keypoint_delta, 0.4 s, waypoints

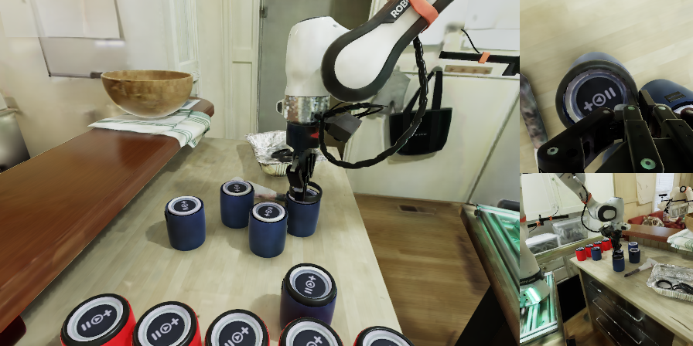R 104 324 538, 4 99 -10, -46 -7 -89, 6. Camera 440, 2 45 89, 100 -4 0

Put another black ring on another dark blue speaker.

R498503498498500499503501509
